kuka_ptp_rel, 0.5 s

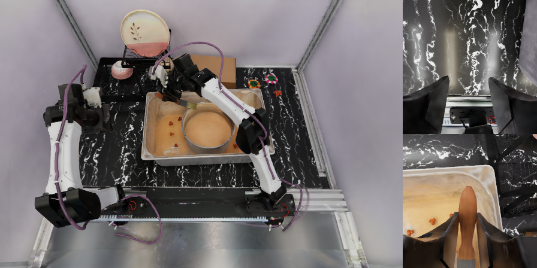R joints 40 129 127 -40 -31 -35, 403 125 207, 17 81 -56, 98 -10 16, 23. L joints 12 68 74 -67 7 8, 243 343 215, 49 -2 -87, 3 -100 3, 54. Camera -176 -18 937, 48 -1 -88, -2 -100 0

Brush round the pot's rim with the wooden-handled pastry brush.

R: PTP_REL {A1 4.85, A2 -5.21, A3 -9.74, A4 5.98, A5 -6.51, A6 7.03}
R: GRIP(0.0)
L: GRIP(53.7)
